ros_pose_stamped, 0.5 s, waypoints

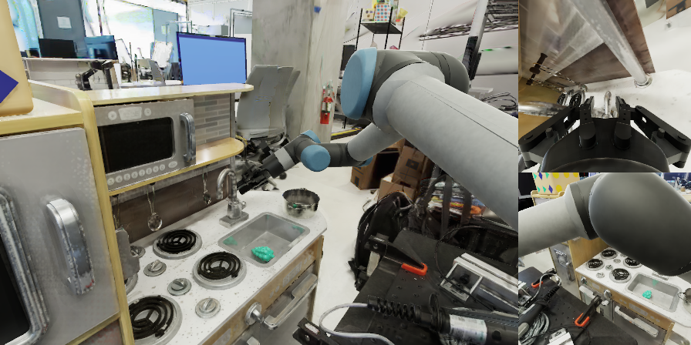R 854 -256 153, 51 65 -57, 24 -74 -63, 44. Camera 223 390 562, 61 -71 -36, -75 -66 3
pose: {position: {x: 0.8540, y: -0.2557, z: 0.1535}, orientation: {x: -0.885, y: -0.014, z: -0.291, w: 0.363}}
gripper: {position: 0.0442}

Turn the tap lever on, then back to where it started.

pose: {position: {x: 0.8677, y: -0.2369, z: 0.1287}, orientation: {x: -0.885, y: -0.015, z: -0.291, w: 0.364}}
